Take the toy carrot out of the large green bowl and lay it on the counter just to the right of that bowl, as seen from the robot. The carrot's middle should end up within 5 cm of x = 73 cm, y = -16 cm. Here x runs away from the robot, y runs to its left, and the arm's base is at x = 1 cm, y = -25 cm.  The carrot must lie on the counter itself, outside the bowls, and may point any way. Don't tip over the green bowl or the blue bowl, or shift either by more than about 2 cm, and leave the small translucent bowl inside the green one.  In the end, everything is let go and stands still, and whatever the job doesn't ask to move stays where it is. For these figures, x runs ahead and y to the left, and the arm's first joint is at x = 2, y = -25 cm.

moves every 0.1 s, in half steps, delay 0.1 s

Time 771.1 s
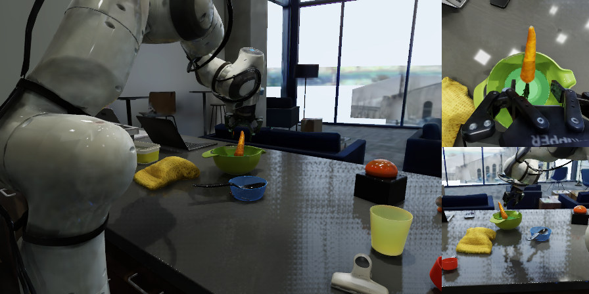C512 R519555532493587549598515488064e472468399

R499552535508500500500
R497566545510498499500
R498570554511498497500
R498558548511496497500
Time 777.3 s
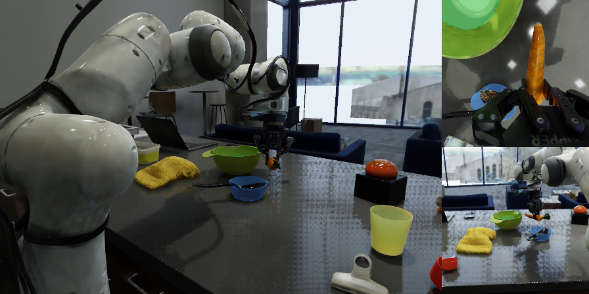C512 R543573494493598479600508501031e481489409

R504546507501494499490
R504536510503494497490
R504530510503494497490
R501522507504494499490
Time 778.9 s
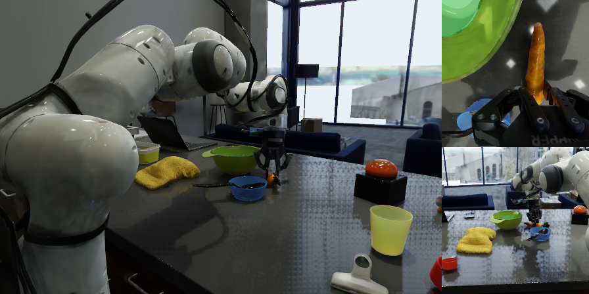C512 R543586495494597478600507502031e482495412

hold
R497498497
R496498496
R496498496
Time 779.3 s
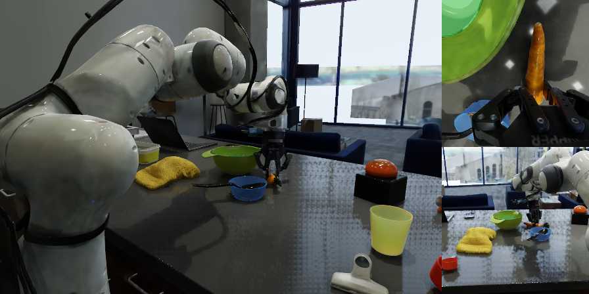C512 R544586495494598479600507504031e482495412

R496498496
R497498497
hold
hold
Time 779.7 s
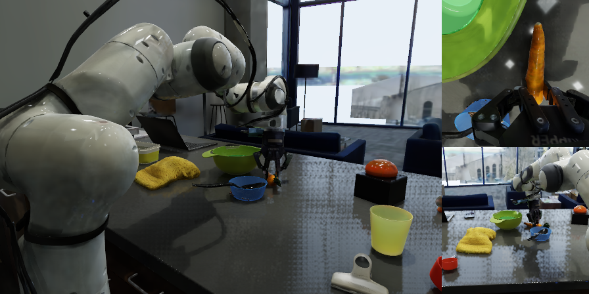C512 R543586494494598479600507504031e481494412

hold
hold
R499498501500502500516
R499496501500502500516
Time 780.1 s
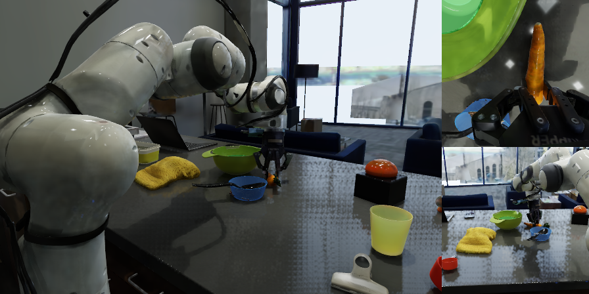C512 R543586494494598479600507504031e481494411

R500486503500502500516
R501476501500502500509
R504432493
R504392484
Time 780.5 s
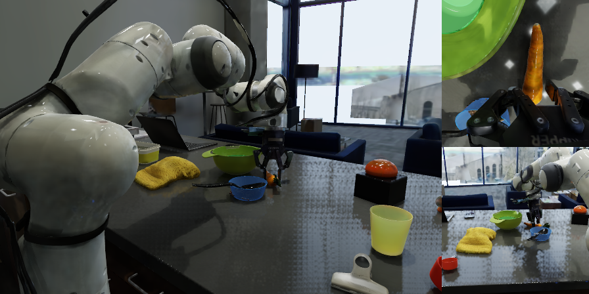C512 R544584495495598479600506504047e481493411

R505360466497500503540
R508344452497500503540
R504386459497500503539
R501438470497500503529
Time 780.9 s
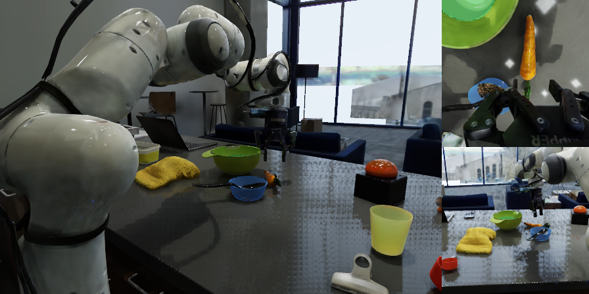C512 R545565491495598480600506503064e480486408

R498484479497500503519
R497510486496498501510
R499516490
R500510494
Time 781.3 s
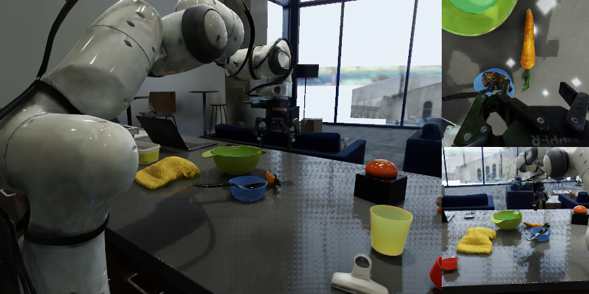C512 R545560489494598480600507503088e480481406

R501504499
R504500501
R504498501
R504498501
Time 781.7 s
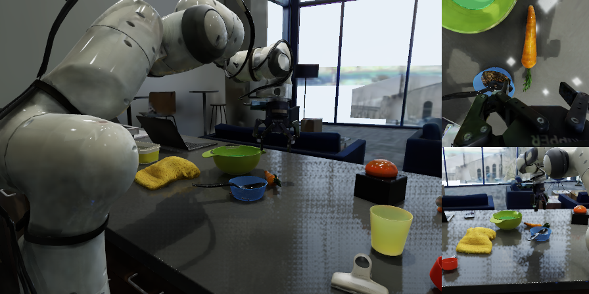C512 R545561488494597479600507504088e479481406

R503498503
R503498503
R503498503
R503498503
R504498501
R503498503
hold
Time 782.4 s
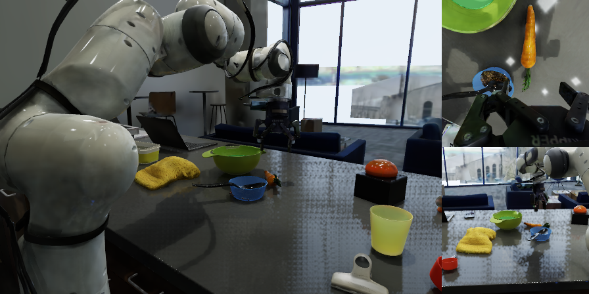C512 R545561488494597479600507504088e480481406

hold
hold
hold
hold
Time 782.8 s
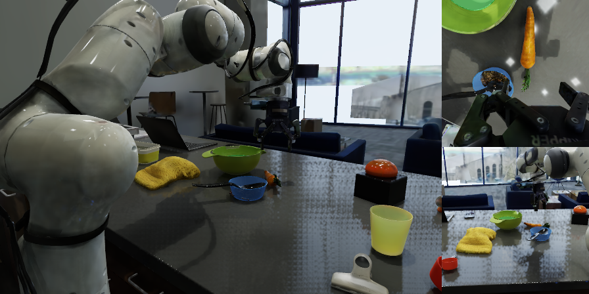C512 R545560488494598479600507504088e480481406

hold
hold
hold
hold
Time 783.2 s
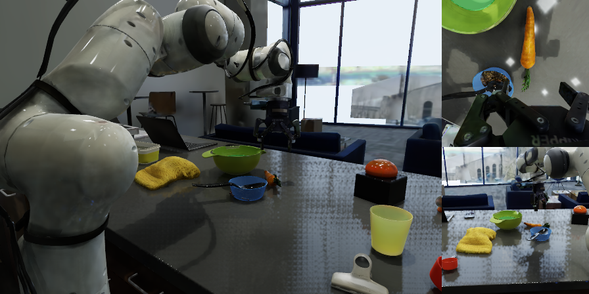C512 R545560488494598479600507504088e480481406

hold
hold
hold
hold
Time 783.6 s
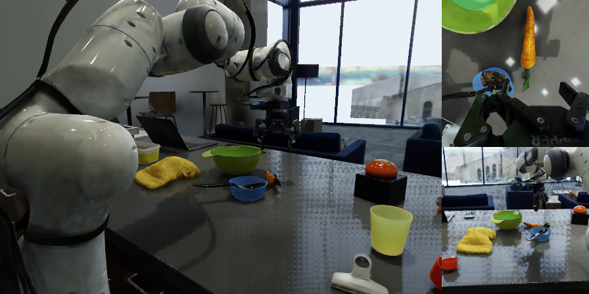C512 R545560488494598479600507504088e480481406

hold
hold
hold
hold
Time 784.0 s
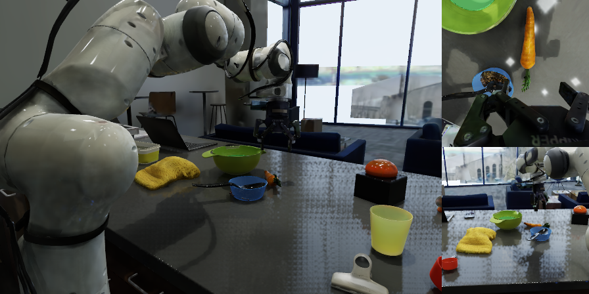C512 R545561488494598479600507504088e480482406

done
